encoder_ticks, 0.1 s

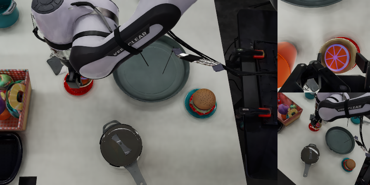R joints -1 50 3 -82 -3 133 4, 721 25 49, 0 0 -100, 0 100 0, 70. Camera 516 377 831, 3 -36 -93, -100 -7 0
2038,2618,2087,1110,2009,3559,2091,70

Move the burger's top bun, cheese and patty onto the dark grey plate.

2038,2577,2088,1091,2010,3537,2093,70
